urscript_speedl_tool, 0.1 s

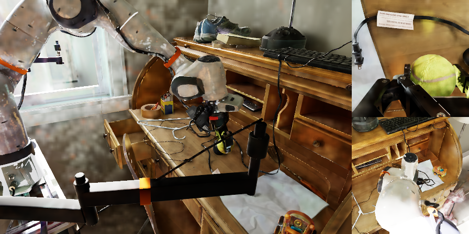R 182 469 767, 23 97 6, -24 0 97, 62. Camera 751, 0 41 91, 100 0 0

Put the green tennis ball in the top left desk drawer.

speedl(in_tool([0.075, 0.124, -0.021, -0.04, 0.03, -0.07]), a=5)
rq_move(193)
